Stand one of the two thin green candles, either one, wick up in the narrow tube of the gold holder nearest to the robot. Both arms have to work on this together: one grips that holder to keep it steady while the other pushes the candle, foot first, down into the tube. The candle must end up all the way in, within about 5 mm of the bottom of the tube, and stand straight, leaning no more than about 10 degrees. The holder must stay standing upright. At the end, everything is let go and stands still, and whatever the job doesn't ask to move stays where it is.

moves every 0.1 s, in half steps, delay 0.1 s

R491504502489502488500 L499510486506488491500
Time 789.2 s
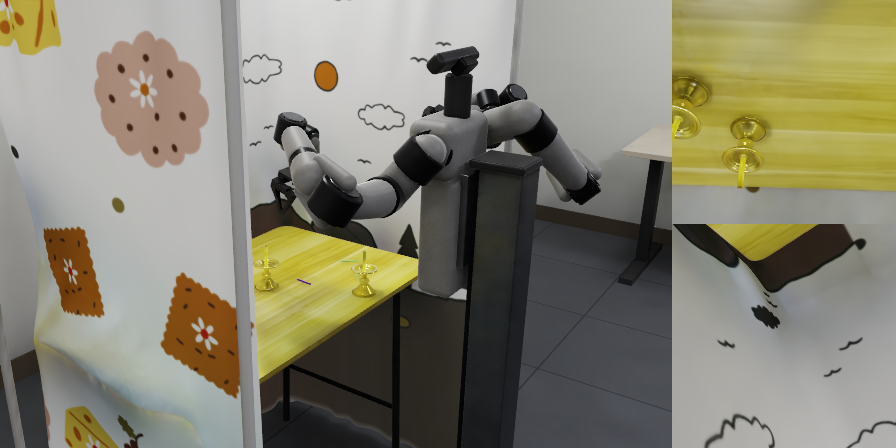C520 R563617742438564546423460451089e652626683 L476641663476595518442501418089e503608572

R484504502481504477500 L497518472511478482500
R480508500477504469500 L499526468514472475500
R479514498476504468500e532328556 L500528473514472472500
R478518497476502468500e509322556 L501524477515474474500
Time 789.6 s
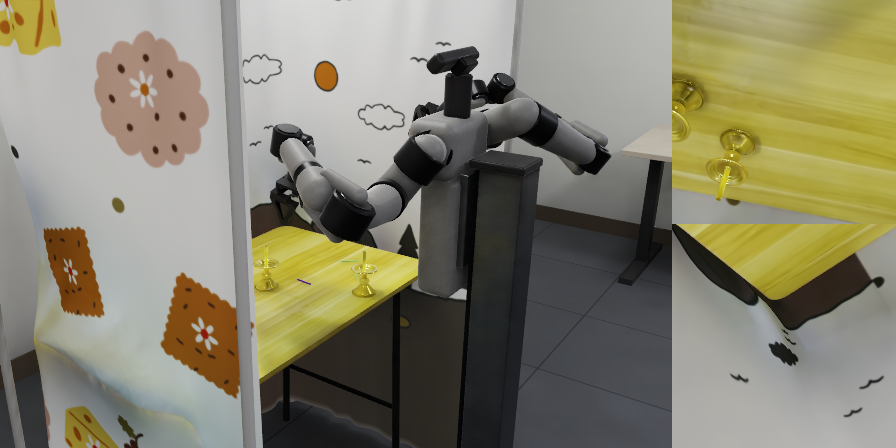C520 R559619742452580536415467459089e657606693 L477645658487596523458516411089e509613568

R471522491475498469500 L500524480515474474500
R468528487476496471500 L501526484514474472500
R464528489479496471500 L502526486514474472500e532544493
R458538484479492471500 L504526489514474472500e531546495
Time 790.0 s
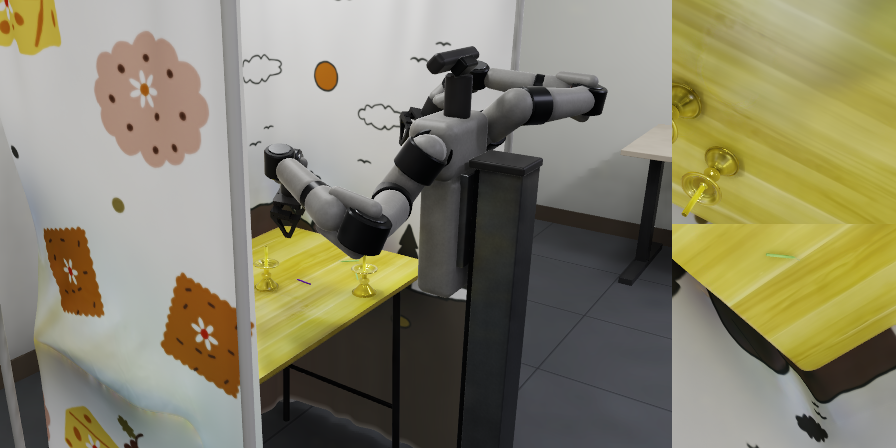C520 R553624740469593520410478463089e651576706 L478652655503594533481533407089e517620565

R454546482477490472500 L500516493513476478500
R456554478480488473500 L500514497512480479500
R457556479485488476500 L504520499511482477500
R462550479487490482500 L503518498509484481500
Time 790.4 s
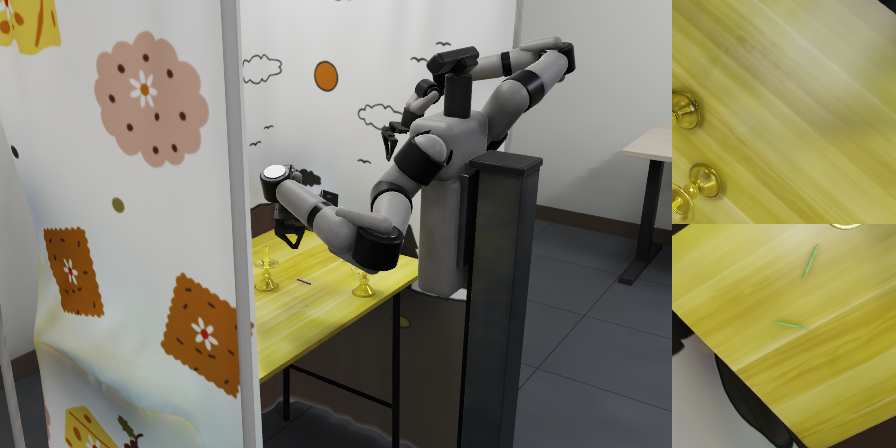C520 R545635737486599505410490458089e634558719 L479655654512590541500542409089e522626565

R464550485489490486500e421480558 L503518500507484482500e520528503
R462556489492490486500e417492559 L505518504509484481500e521532505
R464566489491490484500 L505514504508486484500
R469568495494488485500 L501512504508486484500
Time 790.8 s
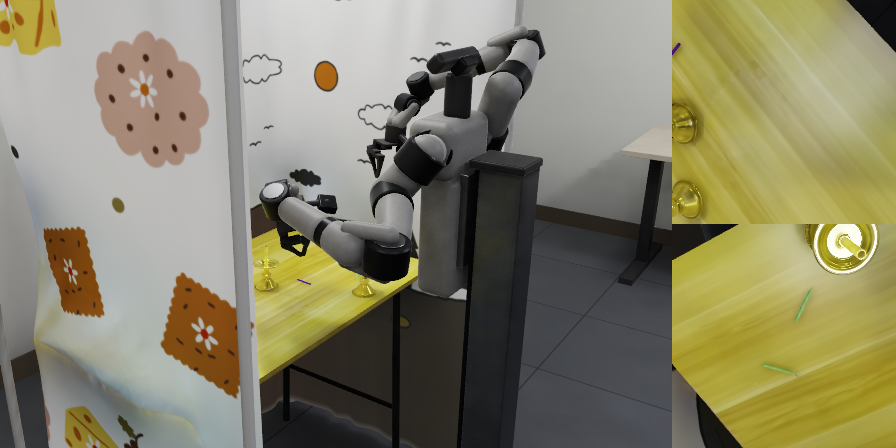C520 R538646734497600497412496452089e617555730 L480658655520585549516546413089e526630565

R465564503497488490500 L505518506509484481500
R468566504498490491500 L508520507507484480500
R480540500499494496500 L513524510508484474500e520526507
R490512497 L516526515510482470500e523532508
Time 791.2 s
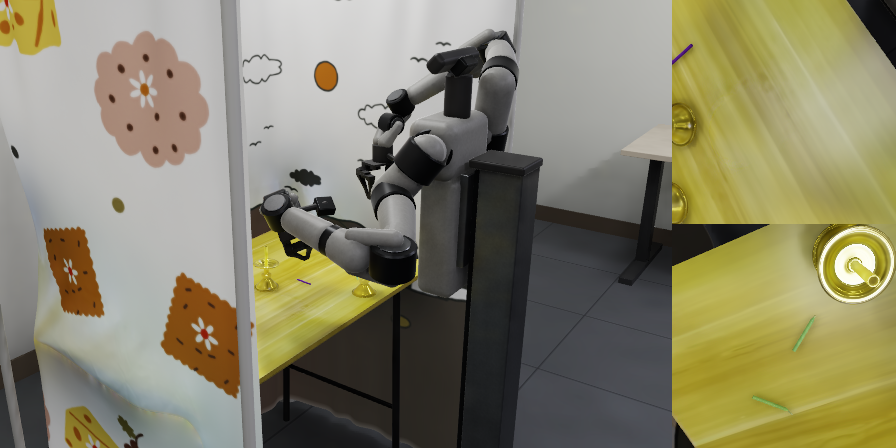C520 R534658734504600495416501446089e604556737 L482663657527577557535548419089e529633565

R492496503 L514524519511480472500
R494496502 L513524520510480473500
R494494502 L519528526509482468500
R495496504 L524528529508482467500e518526511
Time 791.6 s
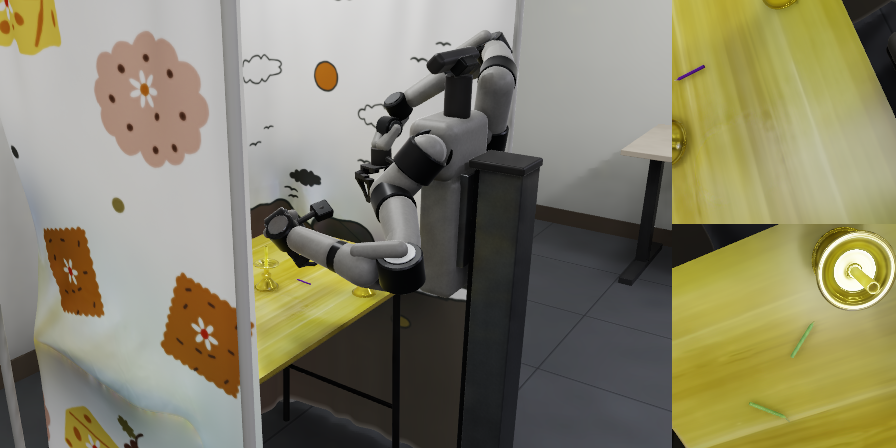C520 R533658734504600495416501446089e603557738 L487669663535564568559542431089e534638566

R497498502 L525528534506482468500e520530513
L522524536506482471500
L520524540503482470500
L528526544501484467500
